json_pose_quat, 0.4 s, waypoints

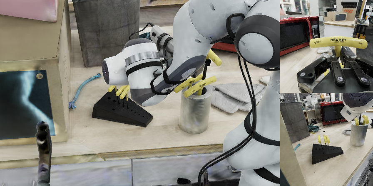R 376 74 255, 32 -93 -17, -95 -33 1, 16. Camera -706 421 996, 78 -10 -61, -13 -99 0
{"arm": {"position": [0.376, 0.074, 0.255], "rotation": [0.378, 0.626, -0.441, 0.521], "gripper": 0.016}}

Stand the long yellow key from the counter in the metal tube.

{"arm": {"position": [0.376, 0.075, 0.255], "rotation": [0.379, 0.626, -0.441, 0.520], "gripper": 0.005}}
